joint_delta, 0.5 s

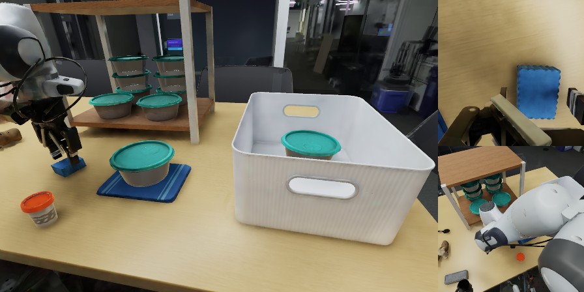R joints 31 6 11 -141 -4 147 35, 358 328 35, 1 0 -100, -17 99 0, 70. Camera 174 -316 338, 71 54 -46, 59 -80 -2

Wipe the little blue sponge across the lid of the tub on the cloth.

R500523498513490505505494
